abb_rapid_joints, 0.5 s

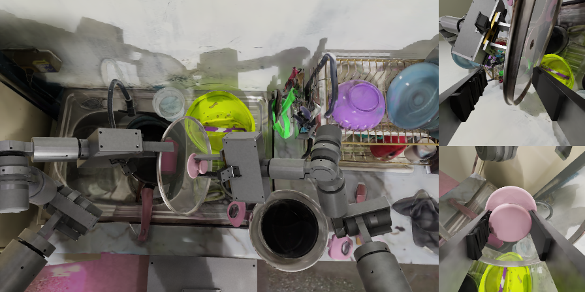R joints 146 -77 -106 -93 66 93 -62, 433 -29 508, 11 88 -45, 80 19 57, 40. L joints 22 97 -68 -102 -49 111 91, 449 58 600, 16 -81 -57, -4 57 -82, 50. Camera 253 -77 1362, 26 1 -96, 2 -100 0
T_ROB_R: MoveAbsJ [146.4,-77.0,-106.2,-93.5,65.6,92.6,-62.4], vmax, fine, tool0;
T_ROB_R: g_MoveTo 39.5;
T_ROB_L: MoveAbsJ [22.1,97.1,-67.8,-102.0,-49.3,111.1,91.4], vmax, fine, tool0;
T_ROB_L: g_MoveTo 50.4;

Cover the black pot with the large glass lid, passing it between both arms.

T_ROB_R: MoveAbsJ [146.8,-76.2,-106.3,-94.6,66.8,94.7,-62.9], vmax, fine, tool0;
T_ROB_R: g_MoveTo 0.0;
T_ROB_L: MoveAbsJ [18.8,95.8,-71.2,-104.7,-53.4,116.2,88.4], vmax, fine, tool0;
T_ROB_L: g_MoveTo 49.9;
